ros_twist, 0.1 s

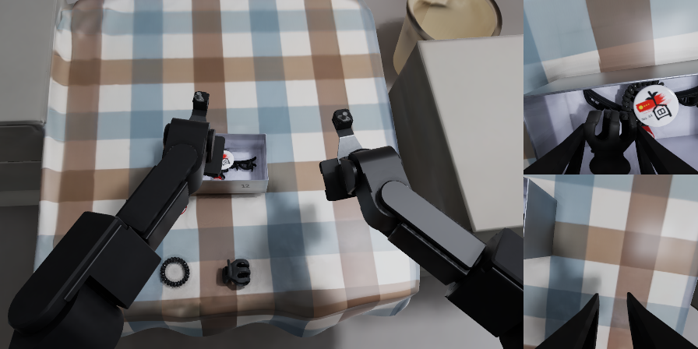R 551 -197 107, 30 5 -95, 17 -98 0, 28. L 622 52 46, 20 -3 -98, -18 -98 -1, 47. Camera 224 24 916, 39 -10 -92, -8 -99 7

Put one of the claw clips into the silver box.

right_twist: {linear: {x: 0.000, y: 0.000, z: 0.000}, angular: {x: 0.00, y: 0.00, z: 0.00}}
right_gripper: {position: 0.029}
left_twist: {linear: {x: -0.001, y: -0.006, z: -0.005}, angular: {x: 0.00, y: 0.00, z: 0.00}}
left_gripper: {position: 0.062}
